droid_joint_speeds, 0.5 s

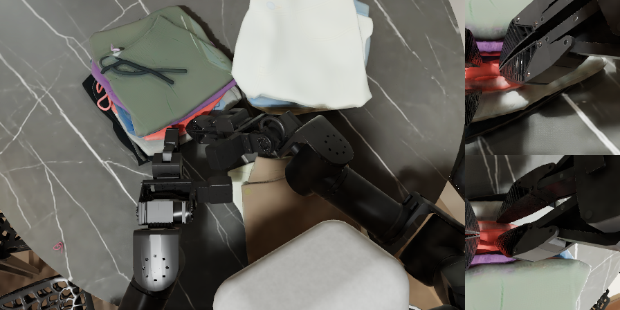R joints -16 -17 38 -101 39 16 51, 471 63 91, 41 64 -65, 83 3 55, 0. L joints 4 24 -33 -117 -78 26 -48, 467 99 86, 73 -20 -65, -63 17 -76, 19. Camera 158 50 1098, 22 -6 -97, -26 -96 0

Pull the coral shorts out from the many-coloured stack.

[-0.05, -0.05, 0.07, 0.01, -0.08, 0.04, -0.06, 1.00, 0.01, 0.00, 0.00, 0.00, 0.00, 0.00, 0.02, 1.00]
